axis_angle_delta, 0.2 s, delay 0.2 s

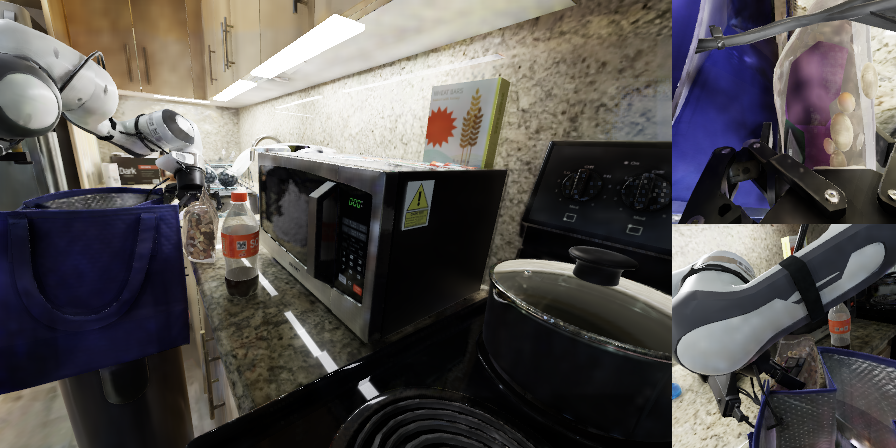R 577 306 79, -19 -59 -79, 95 -30 0, 84. Camera 311 -464 316, 71 65 -28, 69 -73 5

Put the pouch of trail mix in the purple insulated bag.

position: 0.1 0.0 -0.1; rotation: 0.79 -0.30 -0.53 0.1; gripper: 8.0
